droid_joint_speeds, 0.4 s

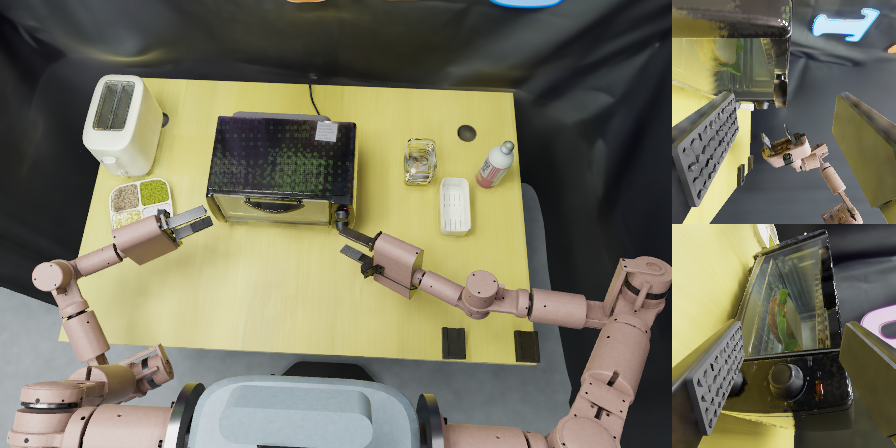R joints -31 56 -5 -112 -17 21 6, 424 -44 177, 47 85 -25, 36 7 93, 57. L joints -96 -88 62 -104 -89 91 -20, 457 291 203, 46 -89 0, 0 0 100, 56. Camera 59 -40 1277, 35 2 -94, 5 -100 0

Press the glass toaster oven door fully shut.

done
